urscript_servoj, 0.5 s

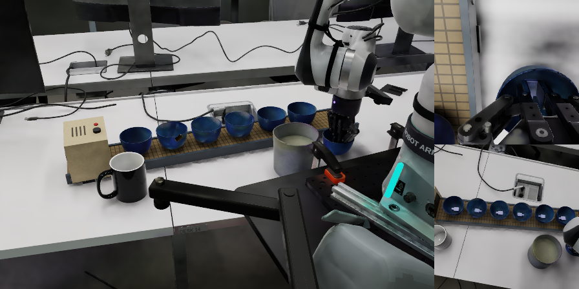R joints -17 52 2 -129 29 181 -130, 427 -158 19, 0 0 -100, -100 6 0, 16. Camera -384 528 667, 79 -30 -54, -36 -93 0
servoj([-0.2950, 0.9137, 0.0309, -2.2474, 0.4975, 3.1668, -2.2713])
rq_move(207)

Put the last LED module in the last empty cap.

servoj([-0.2811, 0.8538, 0.0172, -2.2868, 0.4996, 3.1427, -2.2675])
rq_move(163)
